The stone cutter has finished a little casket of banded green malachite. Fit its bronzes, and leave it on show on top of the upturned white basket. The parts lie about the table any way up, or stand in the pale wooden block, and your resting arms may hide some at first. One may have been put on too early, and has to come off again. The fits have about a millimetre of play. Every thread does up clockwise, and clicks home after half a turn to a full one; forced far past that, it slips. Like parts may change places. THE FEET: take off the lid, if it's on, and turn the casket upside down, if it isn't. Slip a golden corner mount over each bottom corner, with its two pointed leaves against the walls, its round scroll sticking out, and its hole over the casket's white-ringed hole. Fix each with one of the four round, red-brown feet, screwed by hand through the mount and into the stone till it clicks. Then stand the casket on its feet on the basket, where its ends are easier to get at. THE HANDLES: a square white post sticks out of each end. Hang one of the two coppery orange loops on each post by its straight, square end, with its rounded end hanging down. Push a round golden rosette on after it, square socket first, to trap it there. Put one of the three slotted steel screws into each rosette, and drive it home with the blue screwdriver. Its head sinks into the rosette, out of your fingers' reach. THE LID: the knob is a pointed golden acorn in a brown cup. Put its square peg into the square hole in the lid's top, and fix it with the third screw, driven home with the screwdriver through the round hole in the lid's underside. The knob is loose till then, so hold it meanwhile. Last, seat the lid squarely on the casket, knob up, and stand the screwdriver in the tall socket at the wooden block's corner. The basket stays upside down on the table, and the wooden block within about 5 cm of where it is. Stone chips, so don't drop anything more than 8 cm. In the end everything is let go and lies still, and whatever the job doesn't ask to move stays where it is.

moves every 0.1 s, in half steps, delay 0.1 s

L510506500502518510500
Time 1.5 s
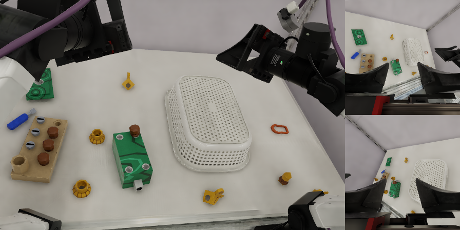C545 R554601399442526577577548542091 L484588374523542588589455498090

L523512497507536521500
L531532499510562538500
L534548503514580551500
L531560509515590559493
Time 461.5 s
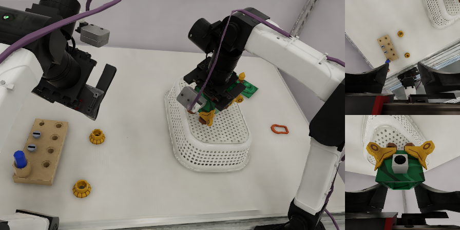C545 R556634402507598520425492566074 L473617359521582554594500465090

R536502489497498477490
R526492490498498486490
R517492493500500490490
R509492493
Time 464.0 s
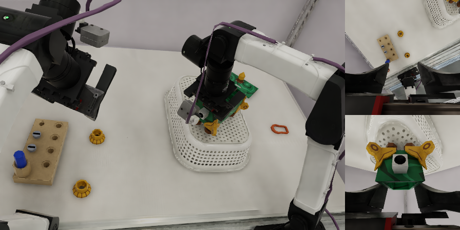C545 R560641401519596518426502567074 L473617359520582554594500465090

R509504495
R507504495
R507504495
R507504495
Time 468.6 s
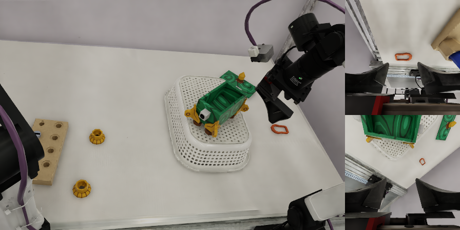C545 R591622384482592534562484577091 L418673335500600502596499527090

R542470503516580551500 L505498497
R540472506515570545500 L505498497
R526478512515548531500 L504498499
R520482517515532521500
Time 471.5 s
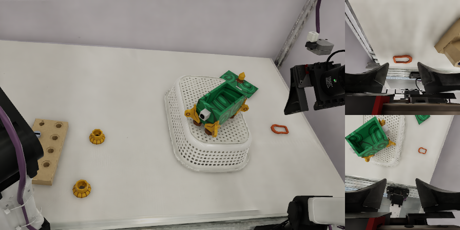C545 R602617382480582554594501533091 L419678333500600501596500527090

L499520496
L498514498
L498512498
L499512496
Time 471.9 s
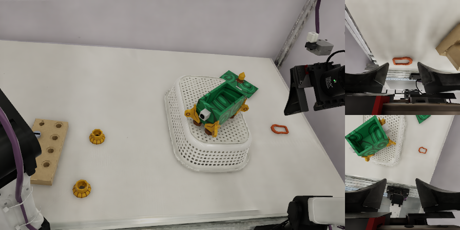C545 R602617382480582553594501533091 L419680333501600500596499527090

L499512496
L499512496
L499510496
L498506498
hold
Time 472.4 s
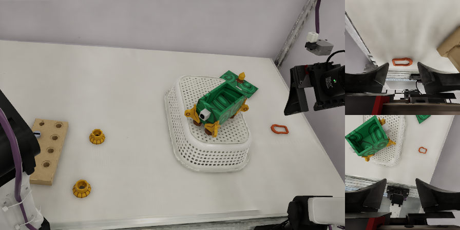C545 R602617382480582553594501533091 L419681332501600500596499527090

hold
hold
hold
hold
L502500498500500498460
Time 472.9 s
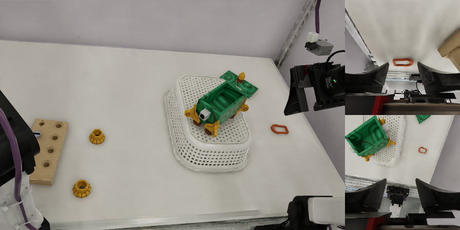C545 R602617382480582553594501533091 L419681332500600500596500527090

L502500498500500498460
L502500500500500498460
L502500500500502498460
L502500500500502498460
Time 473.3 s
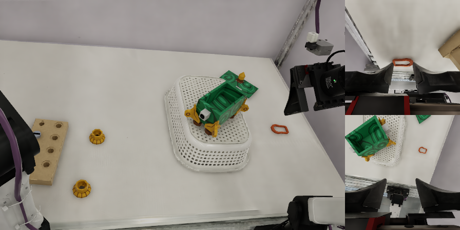C545 R602617382480582553594501533091 L419681332500600500596500528060

L502500500500502500460
L511486492497502495490
L521472483491502491490
L525438480490502488490
L528404478490502488490
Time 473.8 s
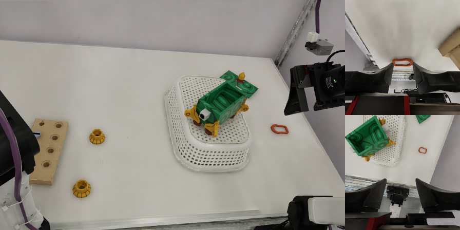C545 R602617382480582554594501533091 L421680330504600497596497528060

L515366492497506495490
L512346500502512502490
L543376509504538503490
L574416516504562503490
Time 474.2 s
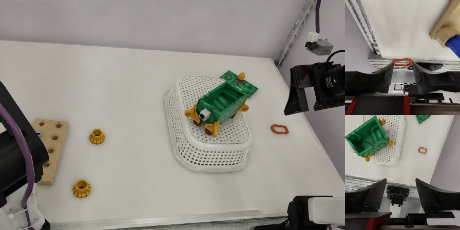C545 R602617382480582554594501533091 L420664331502600498596498527060

L617458518500584500490
L633480517498594498490
L640492512496596497490
L636494511496596497490
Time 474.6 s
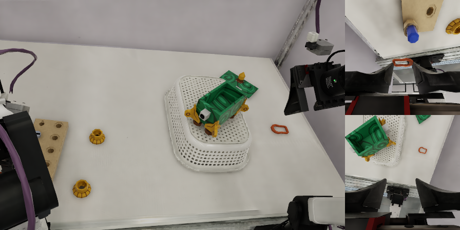C545 R602617382480582554594501533091 L439657337500600500598500480060

L633494515498596500490
L633496515500594500490
L633498517502596500490
L633498519502594498490
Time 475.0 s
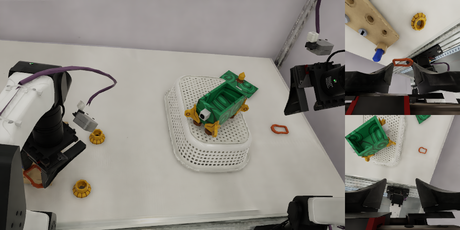C545 R602617382480582554594501533091 L461657340501600500571499430060

L636502525504596499490
L640504538507598497490
L650514552513604492490
L659526559516606488490
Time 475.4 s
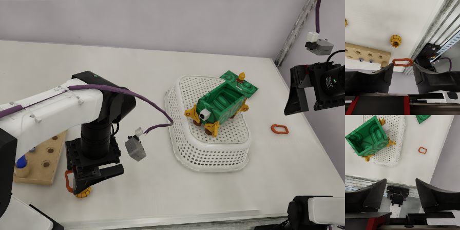C545 R602617382480582554594501533091 L481659341498600496528497404060

L659548555516606488490
L662562552514604488490
L633566541512582488490
L604564534510560487490
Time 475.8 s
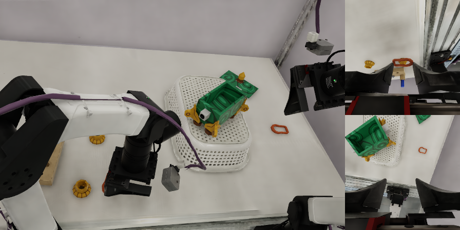C545 R602617382480582554594501533091 L498669344497600497484496401060

L565546524508534489490
L536536514505518493490
L520526503503512494490
L512522498503508496490
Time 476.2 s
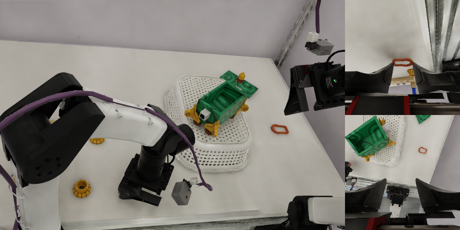C545 R602617382480582554594501533091 L506678347499600499469498405060

L510518498500508498490
L509516495500508498490
L509512495500508500490
L509506495500508498490
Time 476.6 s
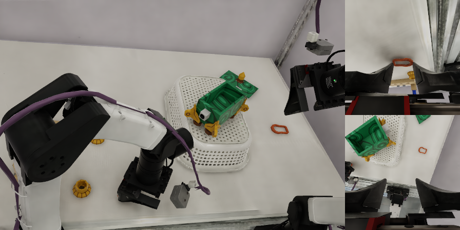C545 R602617382480582554594501533091 L506680347499600499468498405060

L510502498500508498490
L512500498500508498490
L510500498500508498490
L510500498500508498490
L510500500500506498490
L508500499
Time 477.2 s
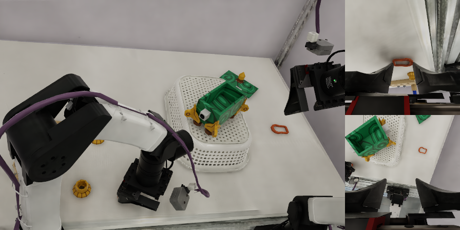C545 R602617382480582554594501533091 L506681347499600499466498406060

L506500501
L504498501
hold
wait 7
L502498502502500498532
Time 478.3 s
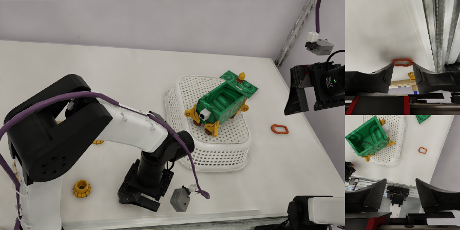C545 R602617382480582554594501533091 L507681347499600498465498406060

L502498502502500498532
L502498502502500498530
hold
hold
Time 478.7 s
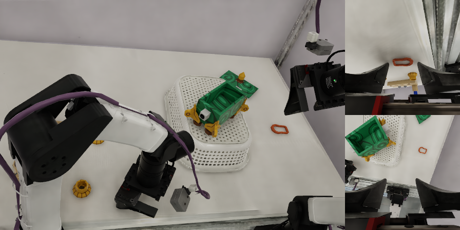C545 R602617382480582554594501533091 L507681347499600498465498406090

hold
hold
L493490495498500502500
L487480490497500506500
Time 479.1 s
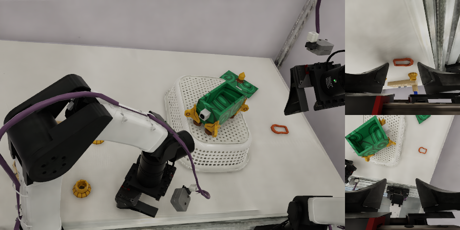C545 R602617382480582554594501533091 L507681347499600499465498406090

L487462490497500506500
L489442492
L494442497500498502500
L494450497500494502500
L489470492497478504500
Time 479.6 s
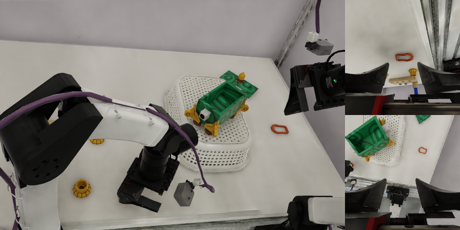C545 R602617382480582554594501533091 L509673348502600500465501406090

L485484490495462505500
L485486492495430505495
L486486496495406503495
L490488500495388503492
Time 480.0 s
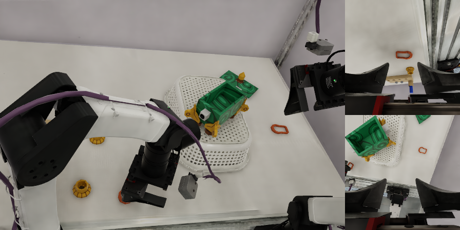C545 R602617382480582554594501533091 L509670347503600501484501401086

L485492506493378505495
L485496506491376507493
L485496504491376507495
L487494504491376507492
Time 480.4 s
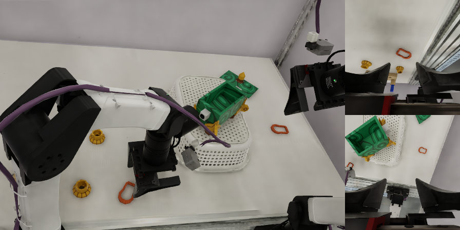C545 R602617382480582554594501533091 L509669350503600502531500405080

L489494504491376507495
L492494511493380505493
L494496515493384503495
L494512515496408501495
